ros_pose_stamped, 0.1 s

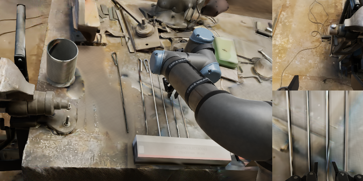R 688 -490 40, 1 0 -100, -11 -99 0, 26. L 368 376 381, 48 2 -87, 2 -100 -2, 88. Camera -4 5 881, 62 -30 -73, -19 -96 23
right_pose: {position: {x: 0.6884, y: -0.4895, z: 0.0397}, orientation: {x: -0.998, y: 0.055, z: -0.003, w: 0.001}}
right_gripper: {position: 0.0264}
left_pose: {position: {x: 0.3683, y: 0.3764, z: 0.3815}, orientation: {x: -0.968, y: -0.006, z: -0.250, w: 0.010}}
left_gripper: {position: 0.0875}

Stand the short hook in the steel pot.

right_pose: {position: {x: 0.6898, y: -0.4851, z: 0.0478}, orientation: {x: -0.998, y: 0.055, z: -0.005, w: 0.002}}
right_gripper: {position: 0.0260}
left_gripper: {position: 0.0876}
